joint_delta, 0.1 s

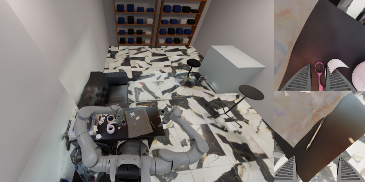R joints -33 -81 -43 -123 15 -72 78, 455 -318 118, 13 21 -97, 85 -53 0, 97. L joints -32 36 138 -108 -18 6 -54, 459 138 15, 0 -1 -100, -62 79 -1, 36. Camera -118 -26 1244, 68 -1 -73, 2 -100 3

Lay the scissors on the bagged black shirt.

R500500500500500500500499 L500499500501500500499497
